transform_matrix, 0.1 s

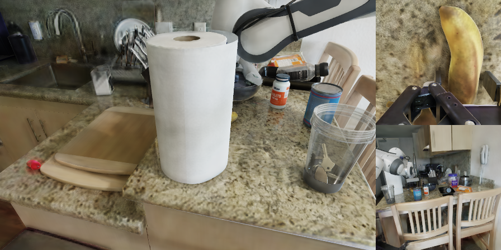R 711 184 11, 9 12 -99, -77 64 1, 59. Camera 258 589 369, 69 -50 -53, -60 -80 -3
matrix: -0.634 -0.768 0.089 0.711 -0.758 0.641 0.123 0.184 -0.152 0.011 -0.988 0.011; gripper: 0.059

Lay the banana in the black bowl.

matrix: -0.638 -0.762 0.106 0.714 -0.752 0.647 0.126 0.185 -0.164 0.000 -0.986 0.014; gripper: 0.058
